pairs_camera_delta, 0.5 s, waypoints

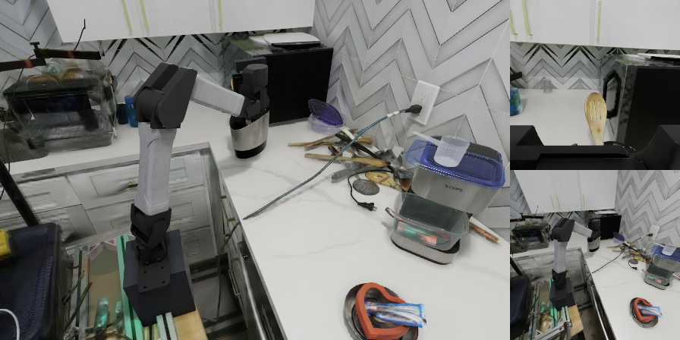R -36 -264 942, -27 -55 79, 96 -21 19, 49. Camera 563, -1 -82 -57

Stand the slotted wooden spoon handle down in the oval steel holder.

position x=+0 y=+4 z=+4 rotation rx=-0.6 ry=-0.3 rz=+0.5 grip=-1
